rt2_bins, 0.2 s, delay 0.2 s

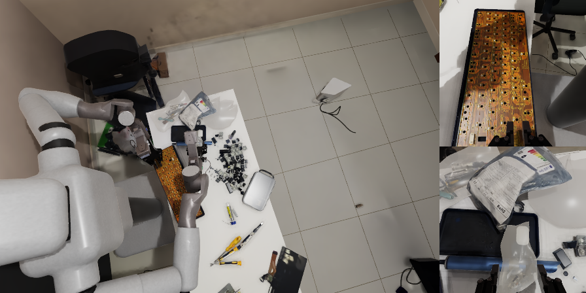R 389 193 52, 18 66 -73, 98 -22 4, 48. L 195 150 59, 12 -75 -65, -99 -15 0, 11. Camera 409 -80 1132, 7 21 -97, 96 -29 1

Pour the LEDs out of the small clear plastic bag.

0 118 130 128 134 123 154 93 128 128 128 128 128 128 215
